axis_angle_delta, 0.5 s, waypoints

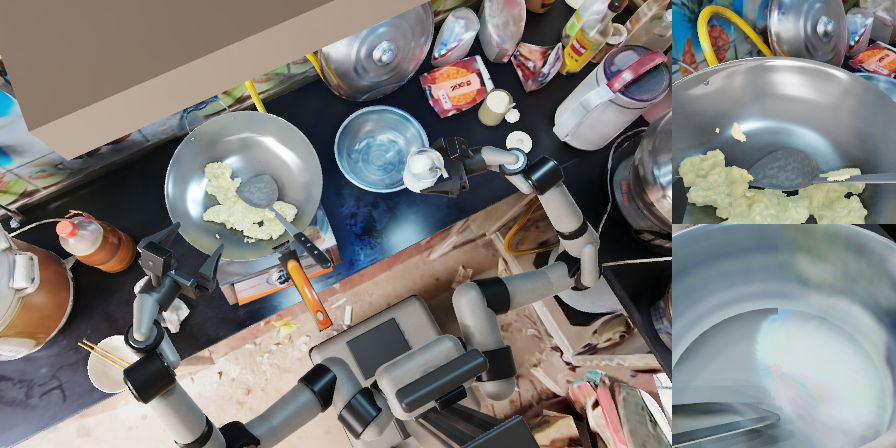R 387 -188 243, 29 89 -35, 95 -32 -2, 73. L 418 285 400, 58 -77 -25, -80 -60 1, 88. Camera 127 155 1231, 24 -12 -96, -45 -89 0

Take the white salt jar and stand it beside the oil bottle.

right position: 0.4 11.6 7.9; rotation: -0.04 -0.09 0.99 13.8; gripper: 3.2
left position: -2.1 -13.8 1.9; rotation: 0.02 -0.02 -1.00 24.6; gripper: 9.0
